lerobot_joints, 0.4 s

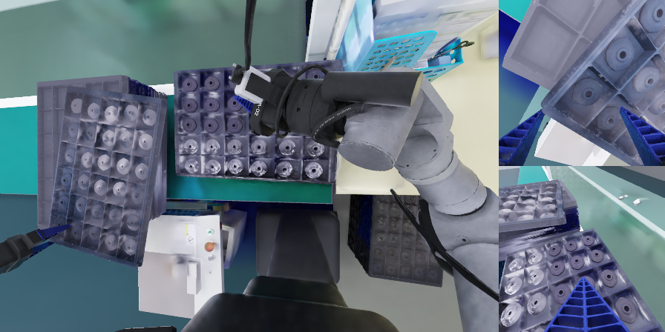R joints -48 -25 27 -104 -63 61 -108, 437 113 275, 30 84 -45, 94 -33 0, 0. L joints 68 75 63 -79 112 82 100, 104 634 255, 22 -9 -97, 54 -82 19, 103. Camera 295 -2 721, -1 20 -98, -1 -98 -20
{"right_j1.pos": -48.5, "right_j2.pos": -24.6, "right_j3.pos": 27.1, "right_j4.pos": -103.8, "right_j5.pos": -62.7, "right_j6.pos": 61.4, "right_j7.pos": -108.0, "right_grip.pos": 0, "left_j1.pos": 67.9, "left_j2.pos": 74.7, "left_j3.pos": 62.9, "left_j4.pos": -79.3, "left_j5.pos": 112.0, "left_j6.pos": 82.0, "left_j7.pos": 99.8, "left_grip.pos": 100}

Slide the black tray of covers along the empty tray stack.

{"right_j1.pos": -49.8, "right_j2.pos": -22.0, "right_j3.pos": 28.3, "right_j4.pos": -100.8, "right_j5.pos": -61.4, "right_j6.pos": 59.6, "right_j7.pos": -109.0, "right_grip.pos": 0, "left_j1.pos": 64.0, "left_j2.pos": 80.1, "left_j3.pos": 59.2, "left_j4.pos": -72.6, "left_j5.pos": 113.6, "left_j6.pos": 82.4, "left_j7.pos": 105.2, "left_grip.pos": 100}
